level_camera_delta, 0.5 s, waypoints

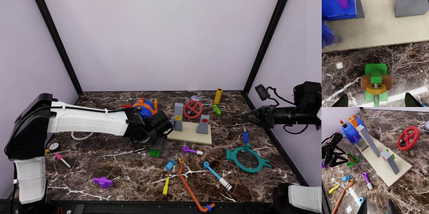R 311 417 429, -75 47 47, 65 38 66, 24. L -40 564 428, 15 86 48, 96 -1 -27, 72. Camera 634, -1 65 76, 100 2 0

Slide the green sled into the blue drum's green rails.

R500500499500499499501 L502504470530501495463
